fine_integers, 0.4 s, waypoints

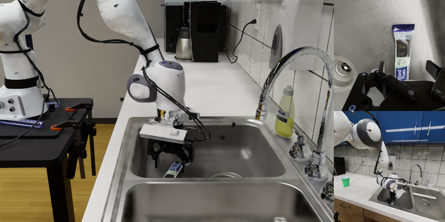R 532 -245 -99, 0 -1 -100, -94 35 0, 87. Camera 513 -1184 454, 1 94 -35, 100 -1 0
53234,-24497,-9918,17899,-25754,38,8700

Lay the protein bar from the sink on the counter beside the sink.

53330,-24616,-10803,17842,-25844,-49,7681
